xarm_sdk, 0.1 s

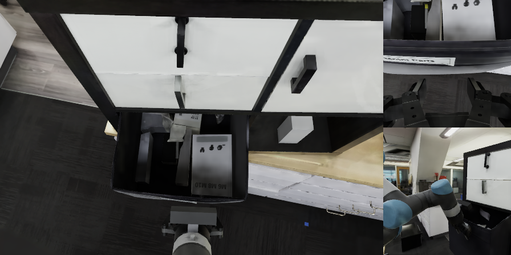R 448 -117 286, 47 6 -88, 13 -99 0, 51. Camera 402 -115 1051, 34 5 -94, 17 -99 1
arm.set_servo_cartesian([447.6, -116.8, 285.9, -179.9, -28.4, 7.3])
arm.set_gripper_position(511)

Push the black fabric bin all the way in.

arm.set_servo_cartesian([445.6, -98.1, 276.4, -179.8, -29.3, 8.2])
arm.set_gripper_position(508)
